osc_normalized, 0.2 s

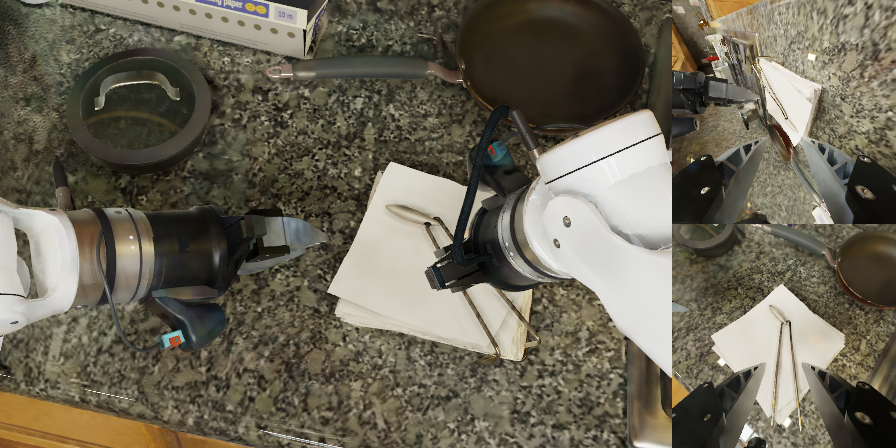R 546 -102 106, 35 24 -91, 57 -82 0, 43. L 527 51 118, 44 -77 -46, 8 54 -84, 39. Camera 88 -44 920, 50 8 -86, 15 -99 0

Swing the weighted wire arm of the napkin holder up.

[0.030, 0.002, -0.119, -0.007, 0.008, -0.001, -0.10, 0.000, 0.000, 0.000, 0.000, 0.000, 0.000, 0.03]
